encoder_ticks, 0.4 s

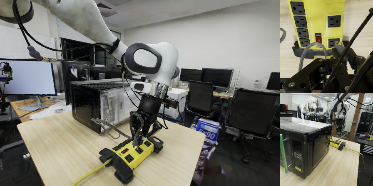R joints -2 43 -36 -91 22 109 142, 519 -324 117, -26 12 -96, -11 -99 -9, 24. Camera 224 -530 380, 79 57 -24, 59 -80 5
2022,2541,1642,1010,2301,3285,3663,24

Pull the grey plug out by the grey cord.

1956,2675,1682,1268,2323,3163,3735,0
